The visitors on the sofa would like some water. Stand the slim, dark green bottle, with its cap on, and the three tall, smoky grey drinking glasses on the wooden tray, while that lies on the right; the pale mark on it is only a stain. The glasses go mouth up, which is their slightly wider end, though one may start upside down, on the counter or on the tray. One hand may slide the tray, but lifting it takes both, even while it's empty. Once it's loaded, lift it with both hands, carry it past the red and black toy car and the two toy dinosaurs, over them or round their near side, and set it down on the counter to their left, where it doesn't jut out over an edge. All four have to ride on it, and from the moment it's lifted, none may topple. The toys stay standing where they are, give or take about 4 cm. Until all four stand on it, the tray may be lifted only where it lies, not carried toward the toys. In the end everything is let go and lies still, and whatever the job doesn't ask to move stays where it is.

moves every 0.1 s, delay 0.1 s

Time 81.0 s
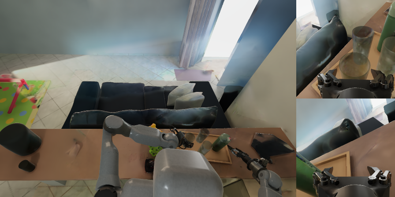C549 R673764357485553584590542490089e641718213 L588748364566564541553499415088e454679349

L498486498
L498485499
L499483500
L498486500
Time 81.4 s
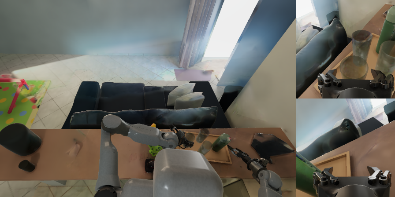C549 R673764357485553584590542490089e641718213 L587742363566564540553499415088e453676348

L499486500
L499485500
L499483500
L499486500
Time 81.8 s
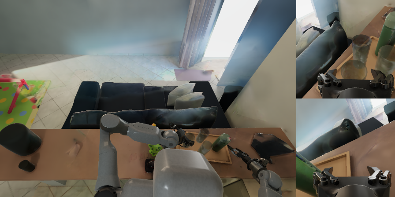C549 R673764357485553584590542490089e641718213 L586737363566564540553499415088e452673348

L499491500e500487498
L499495500e501487498
L500497500
hold
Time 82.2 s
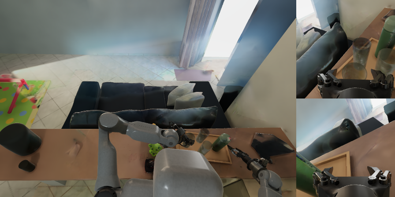C549 R673764357485553584590542490089e641718213 L586734363566564541553500415088e451669347

hold
hold
L500499502500499499500e499501500
L495497509501494495500e493509500
L486495517502486489500e485519500
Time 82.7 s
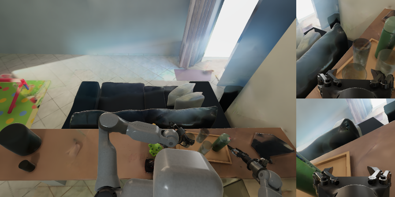C549 R673764357485553584590542490089e641718213 L585733365566561544556499417088e449672347

L476496518502481485500e480527498
L467498516500478484500e477531497
L458502512498476484500e476533495
L454505507496476484500e477532493
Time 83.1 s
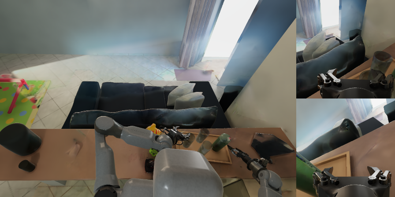C549 R673764357485553584590542490089e641718213 L574730373561547564576486437088e442680346

L455510501494478486500e479528492
L462510498494483490500e484521493
L477507496496490494500e490513495
L491502498498496497500e496506498
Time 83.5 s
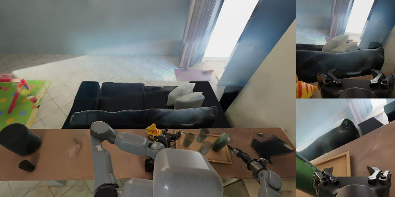C549 R673764357485553584590542490089e641718213 L558733375548542577587468463088e435690344

hold
hold
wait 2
L502509500499498500500e506505502
L507532500496493499500e522518506
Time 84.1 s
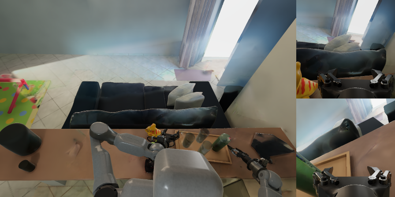C549 R673764357485553584590542490089e641718213 L557734375547542577587466466088e435693344

L514557495492489498500e540532509
L516572488490487498500e548539506
L516566483492488498500e546537502
L511546485495492499500e532526499
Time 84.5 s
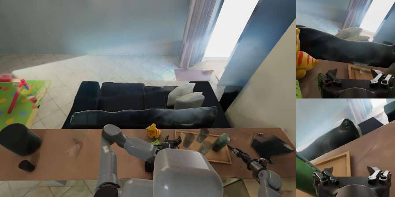C549 R673764357485553584590542490089e641718213 L562755372536549579590460484088e448703346

L504520493498497500500e514511499
L500505500
hold
hold
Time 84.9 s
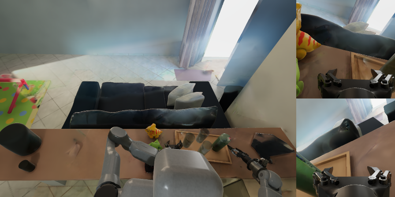C549 R673764357485553584590542490089e641718213 L564764368533551579590459489088e455709345

hold
hold
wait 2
R499502500500500500460 L501502500500500500460
R497505500500500500460 L502504500500500500460
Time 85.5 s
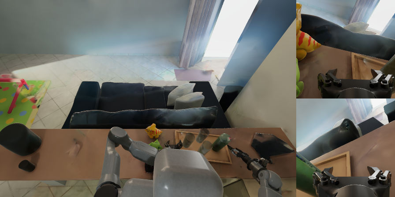C549 R673764357485553584590542490084e641718213 L564764369533551579591459489083e456708345

R496508500500500500460e506484497 L504508500499500500460e509491504
R495510500500500500471e508479497 L505510500499500500472e511490504
R494512498498499499483 L503504502501500501484
R494510499499499500493 L502506501501500501493
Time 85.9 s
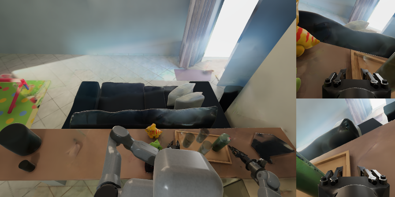C549 R672766358485552584590542490035e642713212 L566767369533552579591459489034e458707346

R494507500e506484500 L503506501
R495507500e508480501 L503508500
R495511498 L503507499
R495508499 L502507499
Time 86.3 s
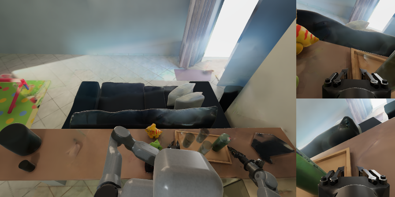C549 R670769358485552584590542490031e644708213 L567769369532551580591459489030e460707346

R495507500 L502506500e504498501
R496505501e505487502 L502505500e505497501
R497503501e506485502 L502502501
R497505498 L501503501
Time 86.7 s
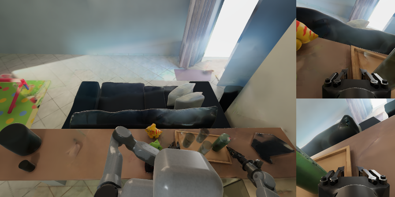C549 R669771358485552584590542490031e645706213 L568771369533551579591459489030e462708346

R497505499 L501504500
R497504500 L502505499
R496505500 L502505499
R497502501e503492502 L502503499
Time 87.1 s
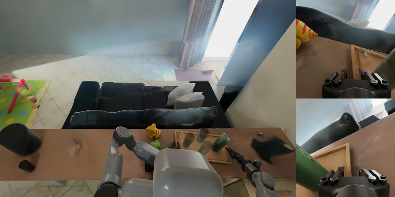C549 R669773358485552584590542490031e646704214 L568773369533551580591459489030e462708346

R497503501e504491503 L501504500
R497505500 L501504500
R498506499 L500505500
R499506499 L501505499
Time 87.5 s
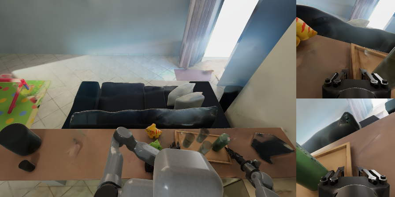C549 R668774358485552584590542491031e647703214 L569774369533551580591459489030e463709346

R499505499 L500505499
R499506498 L499506498
R500506498 L498507498
R500506498 L498506498
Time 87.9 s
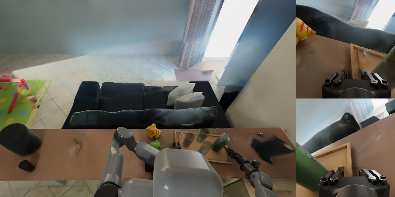C549 R668774359485551584590542491031e647703215 L569774369533550580590458489030e463710346

R500506497 L497506498
R500506497 L497506498
R500506497 L497506498
R500506497 L497506498
R500506497 L497506498
R500506496 L497506498
R500506496 L497506498
R500506497 L497506498
R500506497 L497506498
R500505497 L497506498
R500505497 L497506498
R500505497 L497506498
R500503497498500500469 L497503498498500501470
R500500497498500500469 L497500498498500501470
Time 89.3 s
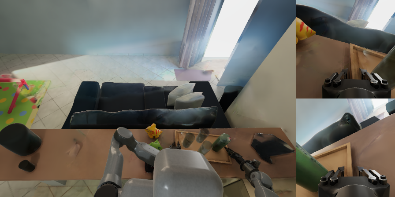C549 R667774359484551584590542492021e647703215 L570774369534550580590458488026e463709346

R503501496499501499480 L496500498499499501475
R500501496499500499488 L498501497500500501479
R499501496499500500488 L500502497499501501483
R498501497499500500488 L501502496499501501486
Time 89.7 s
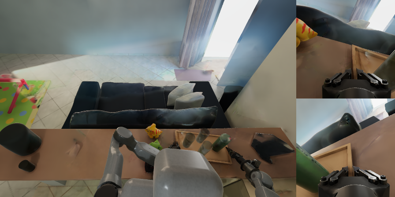C549 R668773359485552584591541490014e647702214 L569773370532551580590459490014e463709346

R498501498 L501502496499501501487
R498501498 L501502496499501500487
R497501498 L501502496499501500488
R497501498 L501502496499501500488
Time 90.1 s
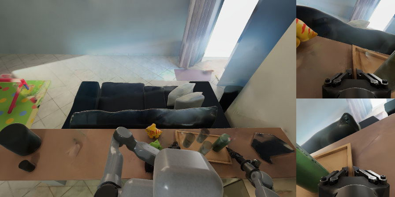C549 R669773359486552584591541490014e647702214 L568773370532551580591459490012e463709346

R497501498 L501502496499500500488
R498501499 L501502496
R498501499 L501503496
R498501499 L501502497
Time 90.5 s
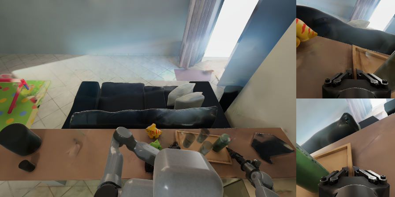C549 R669773358486552584591541490014e647702214 L568773370532551580591459490012e463709346

R498501499 L501502497
R498501499 L501502497
R498501499 L501502497
R498501499 L501502497
R498501499 L501502497
R496500499 L503501497
R494499499 L506500496
R494496500 L506497496
R494492501 L505494496
R493488502 L504489497
R494483503 L505484497
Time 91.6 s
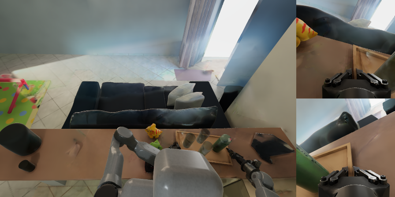C549 R668773357486554583591541488014e646702213 L568773369531552579591460491013e464708346

R495478506e501492499 L506479499
R497474508504499500490e502490500 L508475502502502498490
R497475511504499500490 L508478504503502497490
R496479512505499500490 L507483504503501497490
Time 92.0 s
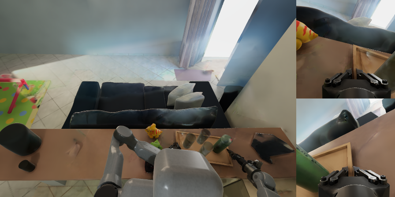C549 R668771355486556581590541487014e646700212 L568770368531554578592461491013e463706346

R496481512505499500490 L506487503502501497490
R496482512505499500490 L507487503502501497490
R496482512505499500490 L507487503502501498490
R497482512505499500490 L507487503502501498490
R496485510503499500490 L506490502
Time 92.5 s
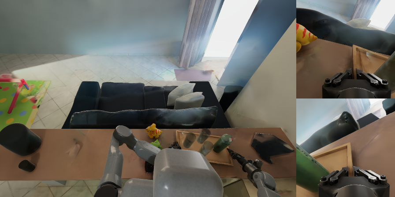C549 R668770356486555582590541488014e646700212 L568769368531553579592461491012e463706347

R495490507 L505494500
R495493505 L504497499
R494494505 L504497499
R494494505 L504497499
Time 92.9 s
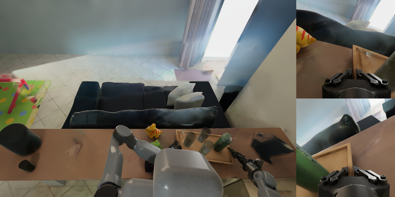C549 R669768357487554583591540488014e646700212 L569767369531553579591460491012e463705347

R494494504 L504497499
R494494504 L504497499
R494495504 L504497499
R494495504 L504497499
R494495504 L504497499
R494495504 L504497499
R494495504 L504497499
R494495504 L504497499
R494489507 L504492501
R494484509 L504486504
R494484509 L504486504
R494483508 L503486502
R493483506e503489502 L503484500
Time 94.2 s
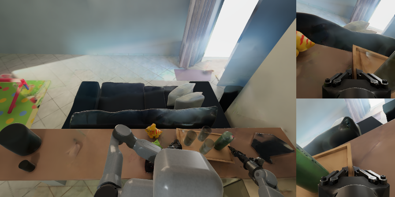C549 R669765358487554583591540488014e647699212 L569764370531553579591460491012e462703347

R494479507e503486502 L503481501
R494481506 L503482501e502484503
R493486504 L503487500e503486503
R494485505 L503485501
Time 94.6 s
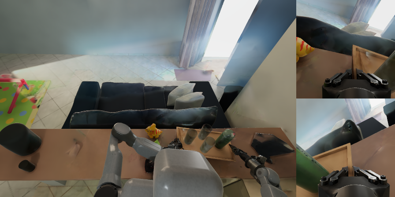C549 R668758359487554583591541488014e647696212 L568758371531553579591460491012e462699348

R493485505e503489502 L503485501
R493482506e503487503 L503481502
R492482507 L502482502
R492483507 L501482501501500499490
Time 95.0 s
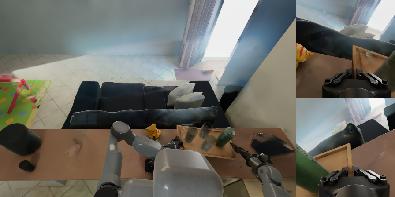C549 R668753360487554583591541488014e648693212 L568753372531553579591460491012e461695349

R492482507 L501481502e500485502
R492483506501498501490e503488504 L502483502e500484502
R492483508e504485505 L502482503
R491485508 L500483503
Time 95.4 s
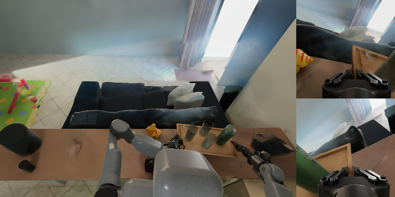C549 R667748362486554583590541488014e648691213 L567748373531553579591460491012e460691349

R490485509 L499483504
R490483509501498500490 L500483504
R490482509e503489506 L500482504501500499490
R490482510e503486506 L500481504e498485500
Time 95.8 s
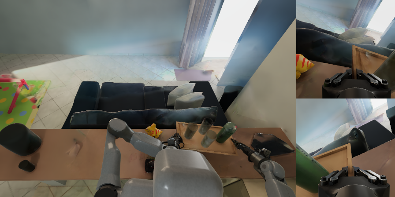C549 R666743364486554583590541489014e649689214 L566743374530553579591460492012e458688349

R489485509501497500490 L499483504e497485500
R488486509501497500490 L497485504
R487486510 L496486505501500499490
R486486511e503490507 L496485505
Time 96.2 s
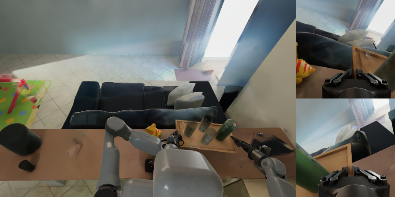C549 R664739366485554583591541490014e650686216 L564739376530553580591460492012e456684349

R486485511e503488508 L495485505
R485487511501497501490 L495485505501500499490
R486488510501497501490 L495486504e494484499
R487487510 L496486505501500499490e495482498
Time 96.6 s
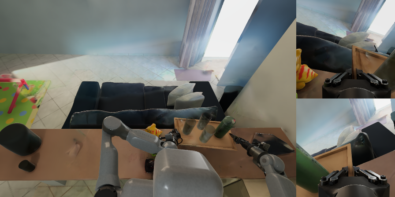C549 R661734370484554583591541491014e651683218 L560734378529553580591460494012e452681348

R485487510 L494487506
R482489510e503490507 L492491505
R481491510501497500490e503488508 L490492505500500500490
R481492510 L490492504
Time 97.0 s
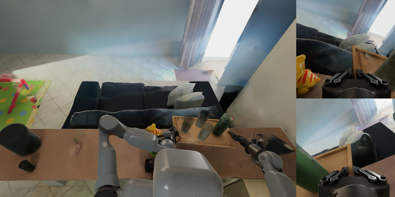C549 R657731373483554583591541492014e652682220 L556731380528552580591460494012e448677347

R481493510 L490492505501500499490e490487496
R481491510 L491491505e490485496
R482491509 L491491505
R481492509e502494507 L491493504501500499490
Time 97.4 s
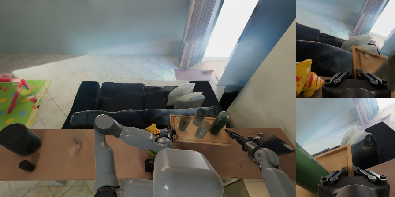C549 R652730376483554583591541492014e653680223 L551729382528552581591460495012e443673346

R481494508501498501490e502493507 L490495503
R480496508 L490496504e489490495
R480496508 L490496504e489488495
R480494509501497500490 L489494504501500500490
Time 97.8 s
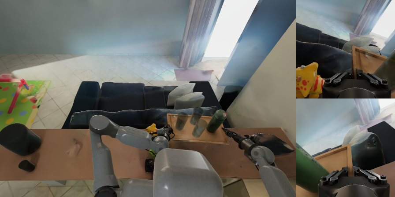C549 R647729378482554582591541493014e653679224 L546729384527552581591459496012e438672344

R480494509501497500490 L489495504
R480495508 L490495504
R480495508e502496507 L490496504
R480494508e502495507 L490496504501500499490
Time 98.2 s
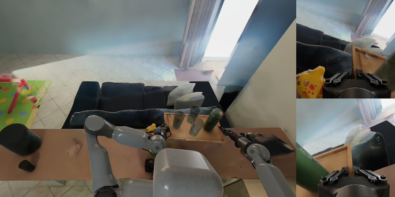C549 R642729380481554582591541494014e654680227 L541728385526552581591460496012e432670342

R480496508 L489497503
R479497507 L489497503e489493493
R480495508 L489496504e489493493
R480495508501498501490 L490496503501500500490
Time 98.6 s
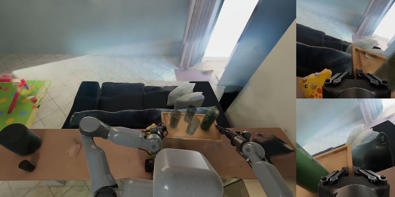C549 R636729383481554582591541494014e655679229 L535728387526552581591460497012e427670340

R481495508501497501490 L491496503
R480495508 L490496503
R479495508 L489497504
R479494507 L489497503
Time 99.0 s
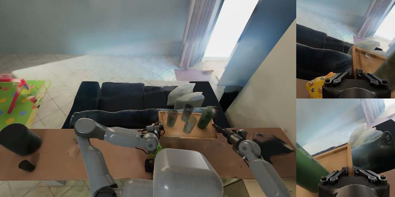C549 R630729385480554581591541495014e656680233 L529728389525552581592460498012e421669336

R480494507 L490497503
R480494508 L490497503501500499490
R480494509 L490497503
R480493508502498500490 L490496503
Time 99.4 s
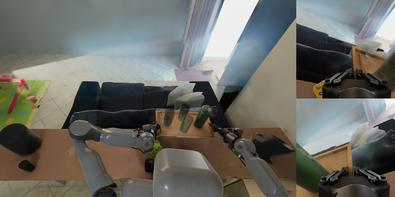C549 R625729387480555581591541495014e657681236 L525728390524552582592460499012e416670333

R480493508502498500490 L490495503
R480493508502498501490 L490496503
R480494508 L490496503500500500490
R480494508 L490496503
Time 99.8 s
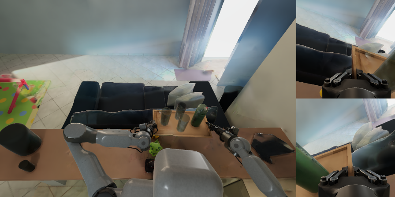C549 R619729390479554581591541496014e657682240 L519728392524552582592460499012e410671329

R480493508 L490497504
R479493508502497500490 L489497504
R480493507502497500490 L490497503
R480493507 L490497502
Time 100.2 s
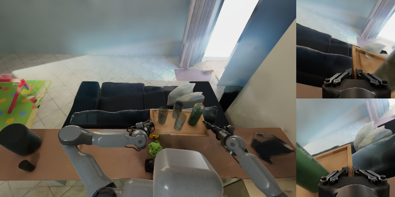C549 R614729392478554581591541497014e658684244 L513728394523553582592460500012e406671325

R480493507 L489497503501500499490
R479494508 L489497503
R479494508 L489497503
R480494508 L490497503
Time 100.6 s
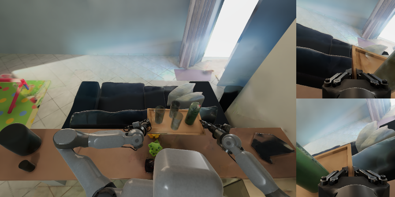C549 R609729394478554581591541498014e658685247 L508728395523553582591460500012e402672322

R480493508 L490496503
R481493507501498501490 L491496503501500500490
R481493507 L491496503
R480493507 L490497503
